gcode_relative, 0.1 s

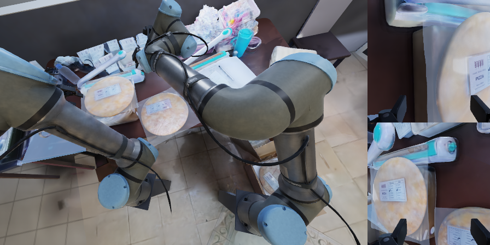R 574 328 212, -15 56 -82, 36 -74 -57, 87. L 387 695 129, 24 -45 -86, 39 -77 50, 88. Camera 81 -6 749, 38 14 -92, 17 -98 -8

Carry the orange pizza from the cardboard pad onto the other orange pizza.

T1 G91 G1 X-10.5 Y20.4 Z-20.6 A0.7 B1.3 C1.1 S87.4
